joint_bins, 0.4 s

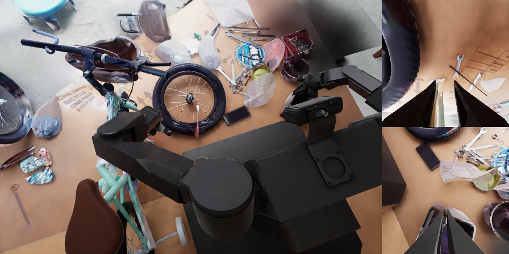R joints -7 60 26 -76 -30 55 23, 317 -401 197, 21 42 -88, 88 -47 -2, 7. L joints 55 -40 -106 68 -25 -48 -3, 394 352 99, 10 16 -98, -71 71 4, 36. Camera 36 256 1075, 29 -10 -95, -31 -95 0

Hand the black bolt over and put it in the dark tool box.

140 136 124 130 124 117 136 0 120 117 118 121 110 160 148 95
